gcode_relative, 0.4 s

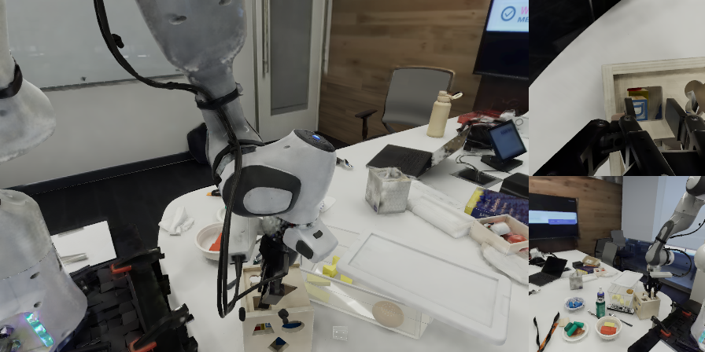R 369 -120 149, -19 16 -97, 48 88 5, 35. Camera 136 -520 645, 46 77 -44, 86 -52 -1

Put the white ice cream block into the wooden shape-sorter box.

G91 G1 X0.4 Y-0.4 Z12.8 A0.0 B-0.2 C0.0 S39.5
